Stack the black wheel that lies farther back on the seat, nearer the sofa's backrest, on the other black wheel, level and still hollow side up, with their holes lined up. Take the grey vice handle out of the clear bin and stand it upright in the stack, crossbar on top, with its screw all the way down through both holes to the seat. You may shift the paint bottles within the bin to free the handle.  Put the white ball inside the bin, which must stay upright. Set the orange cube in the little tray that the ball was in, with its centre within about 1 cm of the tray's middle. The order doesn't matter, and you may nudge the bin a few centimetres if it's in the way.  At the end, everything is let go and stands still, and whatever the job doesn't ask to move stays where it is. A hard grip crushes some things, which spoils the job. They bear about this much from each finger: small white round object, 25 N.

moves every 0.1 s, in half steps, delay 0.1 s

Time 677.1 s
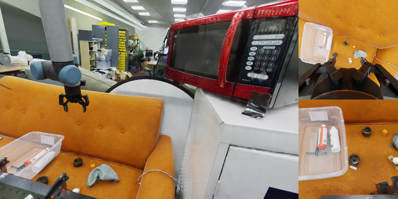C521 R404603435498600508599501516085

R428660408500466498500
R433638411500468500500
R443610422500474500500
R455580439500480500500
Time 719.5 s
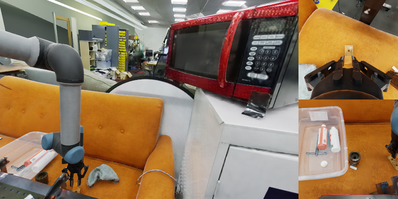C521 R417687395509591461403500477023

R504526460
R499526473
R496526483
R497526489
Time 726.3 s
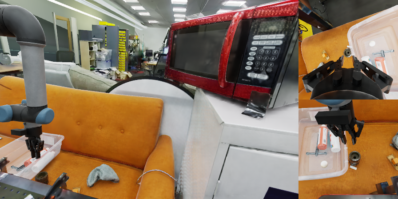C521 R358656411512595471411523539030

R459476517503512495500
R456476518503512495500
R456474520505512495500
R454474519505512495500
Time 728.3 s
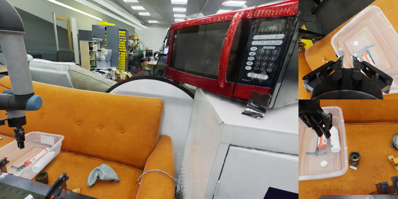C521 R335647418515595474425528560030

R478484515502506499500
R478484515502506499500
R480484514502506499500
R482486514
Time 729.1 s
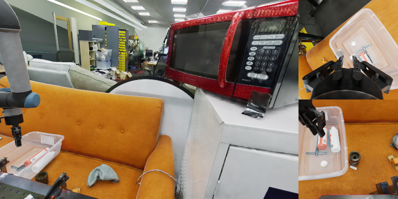C521 R331645419516595475428529563030

R489488512
R489488512502502499500
R489488512
R489488510
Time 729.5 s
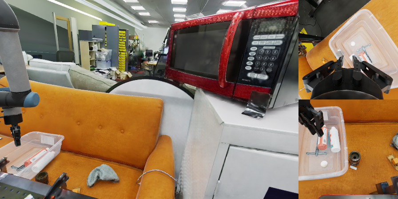C521 R330644420516595475428529564030

R489488510
R491490510502502499500
R491490510
R491490512
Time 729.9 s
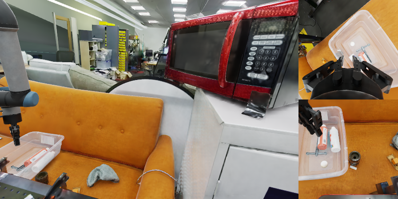C521 R329644420516596475429529564030

R491488512502504499500
R491488512
R491488510
R494490509
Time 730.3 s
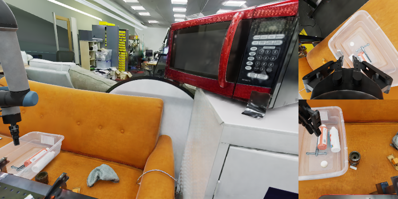C521 R328644420516596475430529565030

R496490509
R496492507
R496492507
R498492508
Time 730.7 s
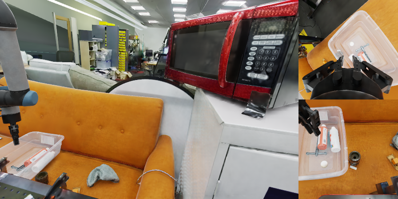C521 R327643421516596476430529566030

R499494506
R499496504
hold
hold
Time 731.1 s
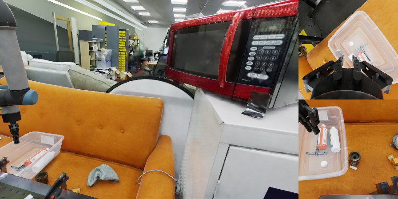C521 R327642421516596476430528566030

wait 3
R500504500502504500500
R498508500502510499500
R498512501505516497500
R498518501507524496500
R495524503510530494500
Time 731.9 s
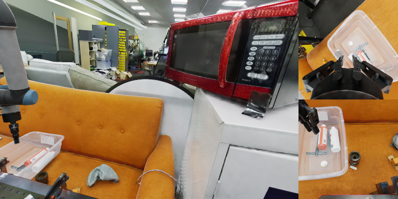C521 R327643422516596477433528569030

R493528502512538493500
R493532504514544493500
R491536504515550491500
R490540506516556492500
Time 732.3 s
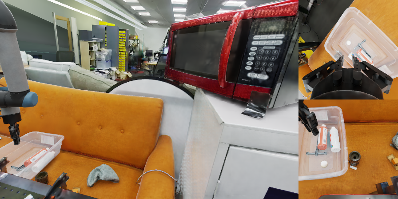C521 R326645423515597479444526579030

R488542505519562490500
R488546505521568491500
R486548505521572491500
R486550505522576493500
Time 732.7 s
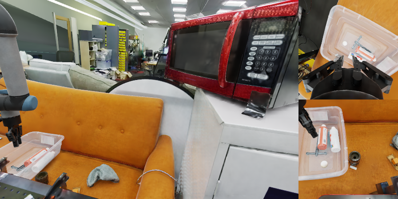C521 R325650425514598484470520593030

R486552505522580493500
R486552505522582493500
R484554504524586496500
R485554502524588496500
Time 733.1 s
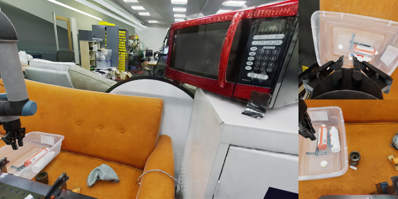C521 R323656426513599489503511599030

R485554502523590498500
R485554501523592499500
R485554501522592501500
R486552499522592501500
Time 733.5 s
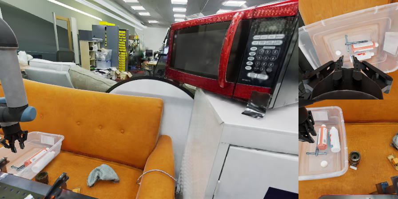C521 R321662427510599495540500592030

R486552497522592503500
R486550497522590503500
R487550495521590505500
R487548493519588507500
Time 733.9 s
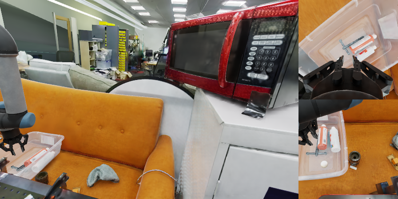C521 R319667427508600501571493570030

R487546493518586509500
R488544491518582509500
R488542491516580510500
R488540489516576510500
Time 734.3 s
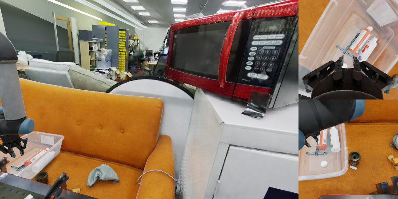C521 R318671427507600506590491544030

R490538489514572512500
R490534489512566511500
R493532488512560511500
R493528488510556511500
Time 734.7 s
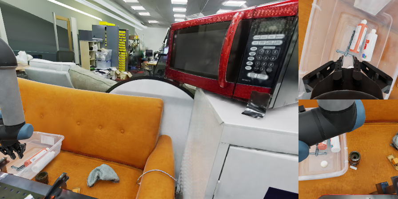C521 R317676427504599511599494511030

R495526488508550508500
R495524488508542508500
R496520491507536506500
R496516491505528505500
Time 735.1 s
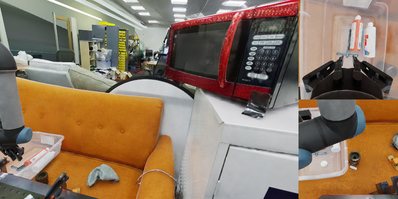C521 R316678426503599514600498491030

R498514491503520505500
R500510492501512502500
R500508492500506502500
R502506492
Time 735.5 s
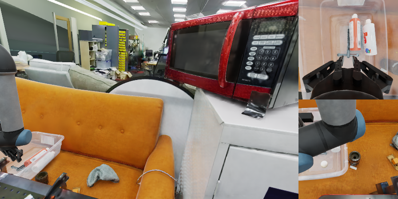C521 R315679426503599516598500483030

R502506492
R501506494
R501504496
hold
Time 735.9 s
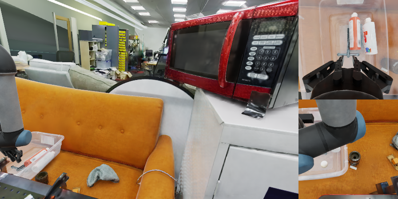C521 R315680425503599515598500482030

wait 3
R501510504504500499500
R502522507507500498500
R501532511511500499500
R503540513511500497500
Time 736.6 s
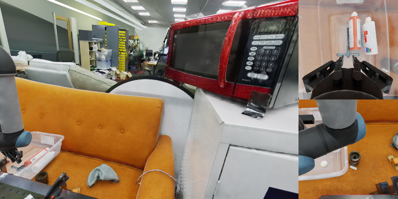C521 R316682425503599517598500482030

R501544515513500497500
R501546515513500497500
R501546515513500497500
R501540513513500499500
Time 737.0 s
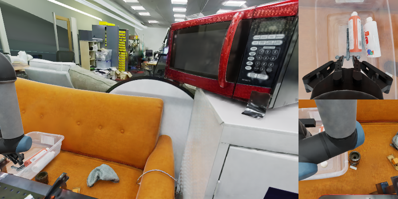C521 R316687427504598521598500482030

R501532511509500498500
R500524510506500500500
R501516515
R501512519
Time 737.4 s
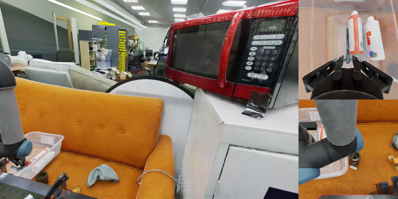C521 R316691429504597525598500482030

R502508517
R502506515
R502508509
R501510504
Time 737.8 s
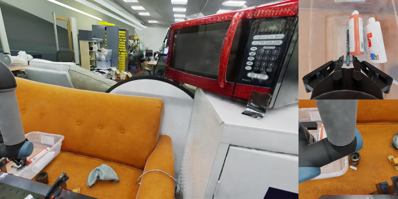C521 R317692430504597525598500482030

R500512500
R499514498
R499512498
R498510500
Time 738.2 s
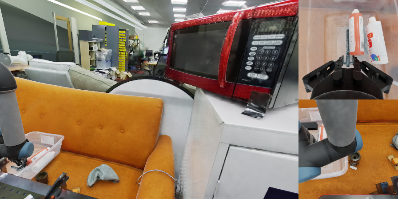C521 R317693430504597525598500482030

R498508500
R498506500
R498504500
hold
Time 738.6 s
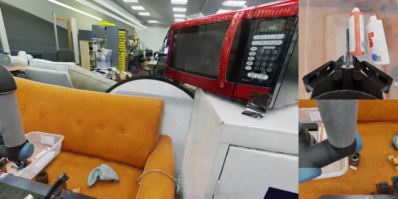C521 R317694430504597525598500482030

R498502500500500500469
R498502500500500500469
R498502500500500500469
hold
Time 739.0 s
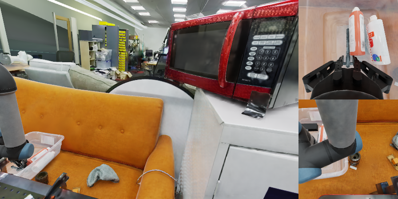C521 R317695430504597525598500482021

R500500500500500500479
R500500498500500500484
R496494499500500500484
R494488500500500500484
R489474501
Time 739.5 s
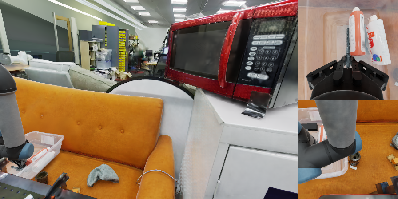C521 R316695430504597525598500482016

R489460503
R490416506
R492376506
R495340505487506503490
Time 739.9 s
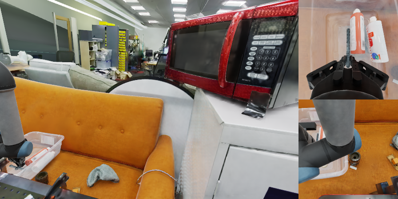C521 R315689430504597525598500482016

R497318503475512508490
R497352503475512508490
R504348499466516512490
R511344497462520513490
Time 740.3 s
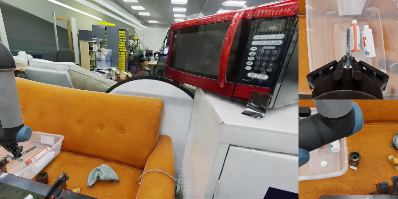C521 R315670430503599516598501478016

R539342485458526518490
R566340473455530524490
R562376476466524520490
R580382468468526523490
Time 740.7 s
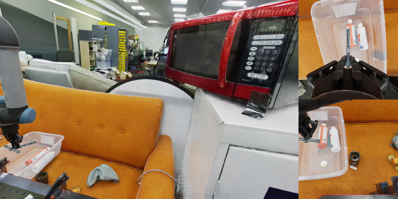C521 R319653428496600498595503468016

R592386461467528525490
R608380455464530528490
R620372449462532530490
R596398462469526523490
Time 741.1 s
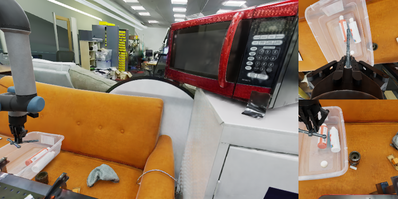C521 R330640423485598485590507457016

R598394461469526525490
R603392460467528525490
R582412467474522520490
R559434478482516516490
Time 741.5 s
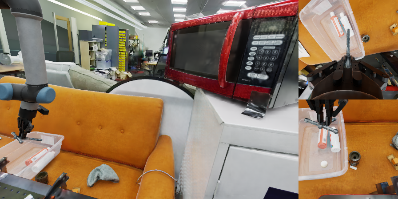C521 R341630418475594475584509447016

R534458486489510510490
R518476494497504505490
R511486499
R506490501
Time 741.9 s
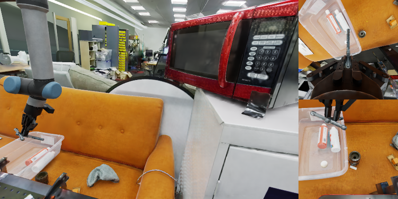C521 R346624416469590471581510442016

R503494503
R501496502
hold
hold
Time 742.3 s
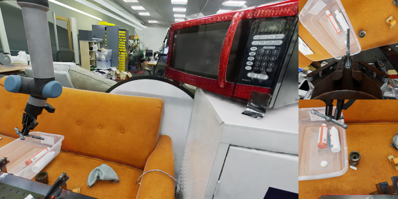C521 R347623416468590471581510442016

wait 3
R502508499496504501490
R512524493488510507490
R524546485477520517490
R539570475466534531490
R552588465454548542490
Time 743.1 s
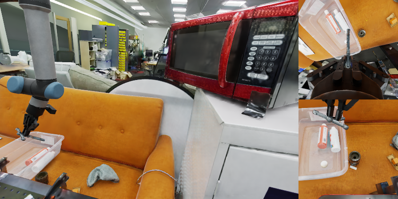C521 R348625415465588469579510439016

R560598459445560554490
R564600458441570564490
R565594461439578569490
R566584467441582570490
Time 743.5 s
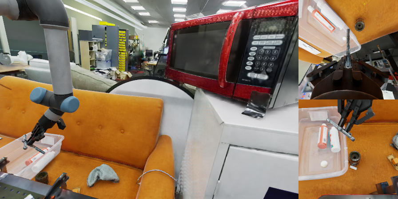C521 R356637411437568463557509418016

R562570474446582569490
R558558481454578563490
R550544488462568554490
R539532491471552540490
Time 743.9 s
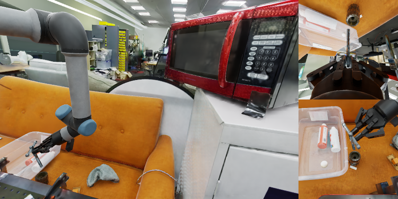C521 R363645408412541477526501403016

R524520494481534526490
R514514495490520516490
R505508495494510509490
R501506496497506505490
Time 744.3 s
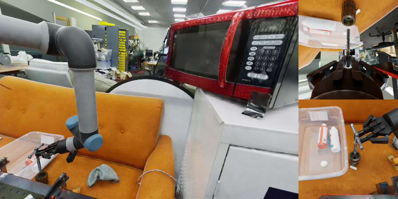C521 R366647408405530487512496401016

R499504498
R499504498
hold
hold
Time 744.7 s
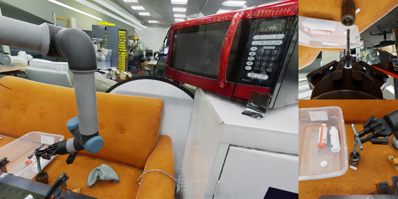C521 R366648407405528488511495401016

hold
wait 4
R504520501
R508562502502498499490
R508582502
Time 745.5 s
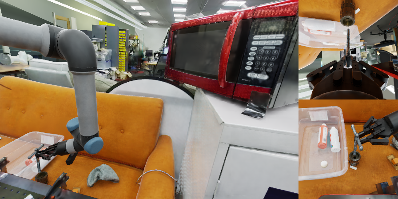C521 R366649407405528488511495401016

R508574500
R504554499
R502530499
R500516498
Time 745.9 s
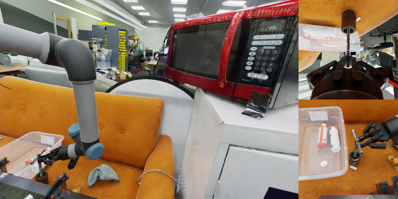C521 R367658408405529488511496401016

R500506498
hold
hold
hold
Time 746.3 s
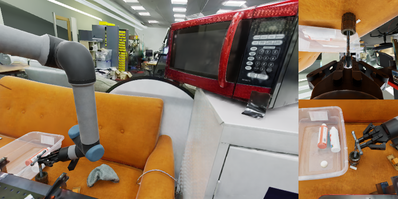C521 R367659407405529488511496401016

hold
R500498500
R498500500
hold
hold
R500502500
hold
R500504500
R498504500
R500504500
R500504500
R500504500
R500504502
R500504502
R500504502
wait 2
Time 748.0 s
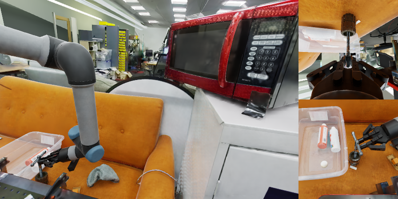C521 R367660407405529488511496401016

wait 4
R500500500
R500502500
R500504500
R502506500
R500506500
R500508498
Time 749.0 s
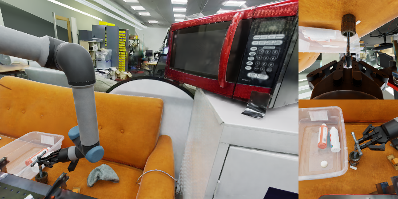C521 R367660407405529488511496401016

R499506498
R499506498
R500506498
R500508500
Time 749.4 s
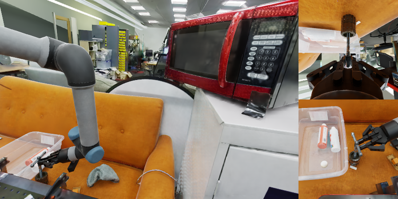C521 R367661407405528488511496401016

R500508500
R500510500
R500510500
R500508500
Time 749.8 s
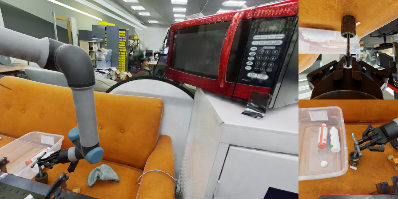C521 R367662407405529488511496401016

R500508498
R500508498
R500508498
R500508498
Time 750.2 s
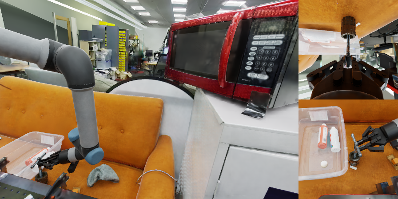C521 R367663407405529488511496401016

R500508498
R500508498
R500508500
R500508500
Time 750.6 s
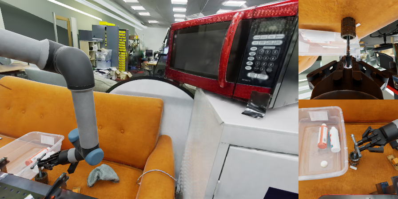C521 R367664407405529488511496401016

R500508500
R500508500
R500508500
R500508500
